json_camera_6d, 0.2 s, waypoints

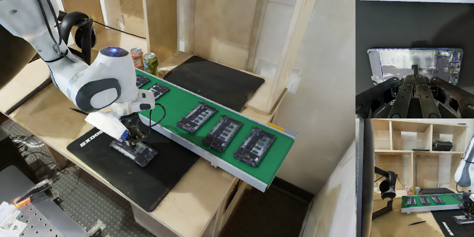R -153 90 829, 1 75 67, 80 40 -45, 0. Camera 646, -1 -74 -67
{"arm": {"position": [-0.153, 0.090, 0.829], "rotation": [0.599, -0.536, 0.595, 0.801, 0.396, -0.449], "gripper": 0.000}}

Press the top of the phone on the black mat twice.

{"arm": {"position": [-0.151, 0.088, 0.829], "rotation": [0.602, -0.535, 0.592, 0.798, 0.396, -0.454], "gripper": 0.000}}
